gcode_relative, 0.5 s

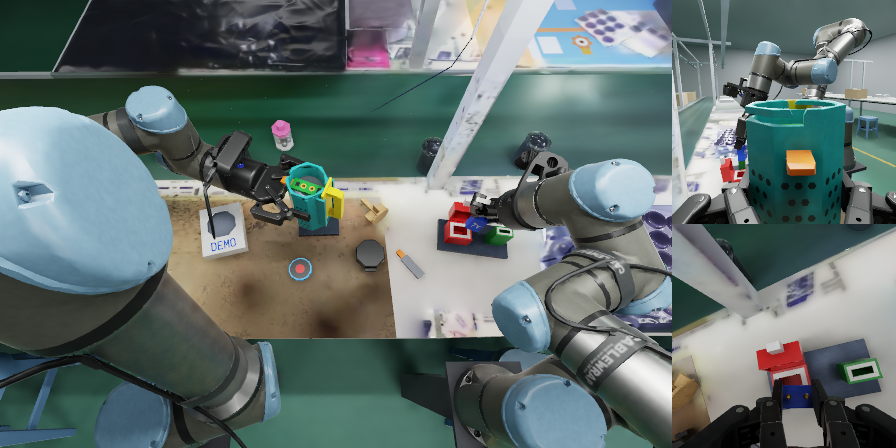R 369 -311 136, 35 4 -93, -35 -92 -17, 30. L 355 50 234, -37 -93 0, -93 37 0, 69. Camera 72 7 749, 41 1 -91, 0 -100 -1

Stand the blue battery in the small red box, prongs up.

T1 G91 G1 X1.5 Y13.4 Z-27.7 A-9.2 B-6.0 C8.1 S0.0
T2 G91 G1 X0.0 Y0.0 Z0.0 A0.0 B0.0 C0.0 S29.1
